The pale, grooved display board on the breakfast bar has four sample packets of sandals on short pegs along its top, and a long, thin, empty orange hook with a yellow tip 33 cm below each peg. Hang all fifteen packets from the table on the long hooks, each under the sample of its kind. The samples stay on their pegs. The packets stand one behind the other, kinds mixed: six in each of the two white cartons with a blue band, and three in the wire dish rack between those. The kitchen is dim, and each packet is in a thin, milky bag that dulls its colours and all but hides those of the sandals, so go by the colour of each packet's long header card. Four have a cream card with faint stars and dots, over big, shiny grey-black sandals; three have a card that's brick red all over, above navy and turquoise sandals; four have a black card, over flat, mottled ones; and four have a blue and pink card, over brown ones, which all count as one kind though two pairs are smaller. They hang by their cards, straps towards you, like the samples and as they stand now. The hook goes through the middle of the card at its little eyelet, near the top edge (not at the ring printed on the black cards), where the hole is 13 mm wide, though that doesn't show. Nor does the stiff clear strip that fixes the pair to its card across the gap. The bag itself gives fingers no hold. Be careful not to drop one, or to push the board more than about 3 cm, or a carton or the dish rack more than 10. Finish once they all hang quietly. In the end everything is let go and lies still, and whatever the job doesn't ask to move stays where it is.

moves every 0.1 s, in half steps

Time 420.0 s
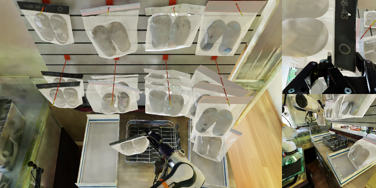C554 R507745370431501572497400499045e462731245

R413496493497484507490
R401496496497482507490
R420496493497486507490
R418496493494486506490
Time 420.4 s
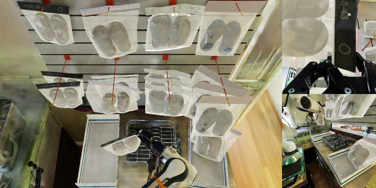C554 R495745371425501566497400498045e461732243

R416494494494484506490
R404494497494482506490
R422492497496486505490
R421490498496486505490
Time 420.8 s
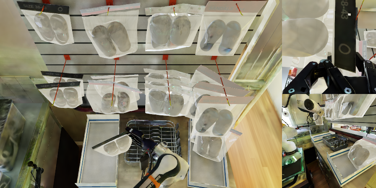C554 R483745372420501559498400498045e461732241

R420488500496486505490
R408488503494482506490
R426490502493486504490
R425490504493486504490
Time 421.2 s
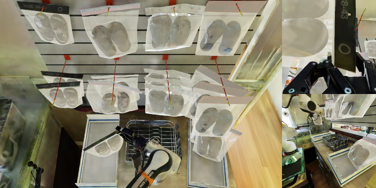C554 R471745373415501552498400498045e460733240

R425488509493486504490
R418488511493484504490
R434490511493488504490
R441490511494490506490
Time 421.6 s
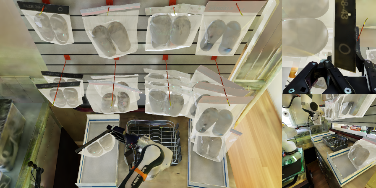C554 R459745374411501545498400498045e461732239

R451488509494490506490
R456490509494492506490
R460490508495492503490
R468490508495494503490
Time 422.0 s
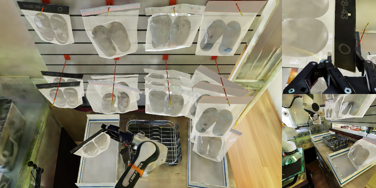C554 R453745375409501541498400498045e462731240

R474490507495496503490
R477490505496496505490
R479492504496498505490
R479492504495498503490
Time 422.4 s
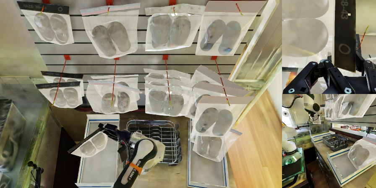C554 R449744376408500539499400498045e463731241

R479492504495498503490
R483492503
R489492502
R494492501
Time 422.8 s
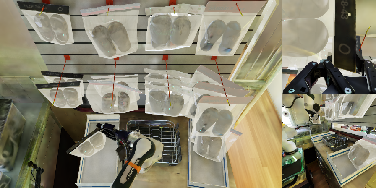C554 R447744376407501538499400498045e463731241

R498492501
R498492501
R498492501
R499494498
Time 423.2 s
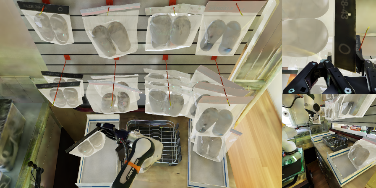C554 R447744377407500538499400500045e464730241

R501494497
R503496498
R503498498
hold
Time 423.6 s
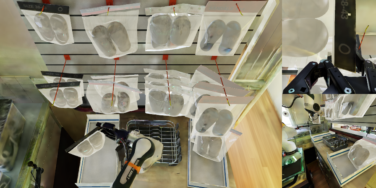C554 R447743377408500538500400500045e464730240

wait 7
R497500502e502500499
R489494512502504499490e502500496
R474484526504510500490e504500488
R456470539507516503490e504502481
